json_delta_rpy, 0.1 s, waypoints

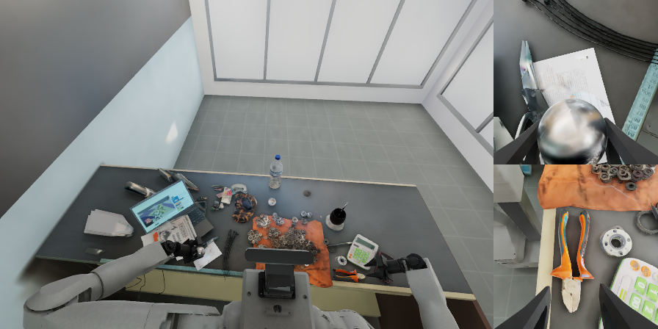R 309 -501 94, 3 71 -71, 100 -4 1, 41. L 367 352 66, 26 -56 -78, -90 -43 1, 53. Camera -67 67 1247, 67 4 -74, 5 -100 -1

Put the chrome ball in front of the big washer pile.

{"right": {"position": {"x": 0.9, "y": -0.5, "z": 0.5}, "rotation": {"roll": -0.2, "pitch": 0.4, "yaw": -0.2}, "grip": 0.48}, "left": {"position": {"x": 3.4, "y": -2.4, "z": 5.1}, "rotation": {"roll": -1.2, "pitch": -0.7, "yaw": -0.5}, "grip": 0.14}}
